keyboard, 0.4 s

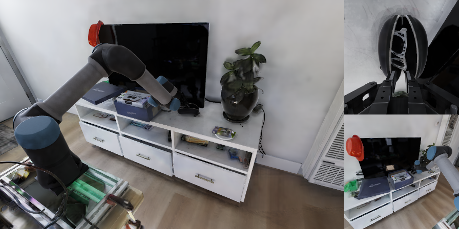R 74 611 1121, 61 76 22, 13 -36 92, 17. Camera 698, -3 52 85, 100 6 0

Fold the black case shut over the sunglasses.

> a8 r27 s9 q1 j3 z2
